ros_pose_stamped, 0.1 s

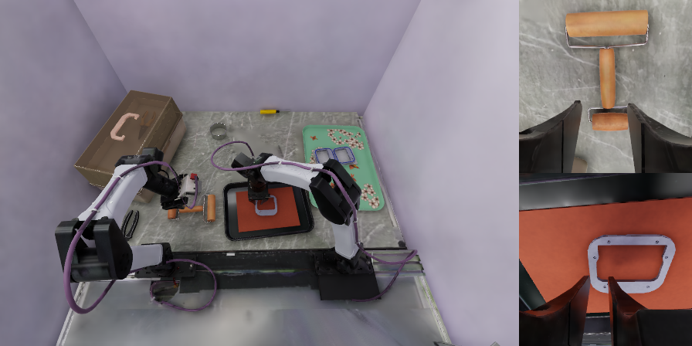R 234 -11 38, 16 0 -99, 2 -100 1, 21. L 209 256 112, 2 -53 -85, -100 -6 1, 46. Camera -120 9 862, 50 -3 -86, -2 -100 2
right_pose: {position: {x: 0.2344, y: -0.0112, z: 0.0379}, orientation: {x: 0.997, y: 0.013, z: 0.078, w: 0.003}}
right_gripper: {position: 0.0213}
left_pose: {position: {x: 0.2092, y: 0.2559, z: 0.1117}, orientation: {x: 0.703, y: -0.656, z: 0.195, w: 0.193}}
left_gripper: {position: 0.0456}

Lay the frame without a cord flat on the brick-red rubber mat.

right_pose: {position: {x: 0.2365, y: -0.0431, z: 0.1034}, orientation: {x: 0.996, y: 0.012, z: 0.086, w: -0.007}}
right_gripper: {position: 0.0442}
left_pose: {position: {x: 0.2092, y: 0.2557, z: 0.1117}, orientation: {x: 0.703, y: -0.656, z: 0.196, w: 0.194}}
left_gripper: {position: 0.0457}
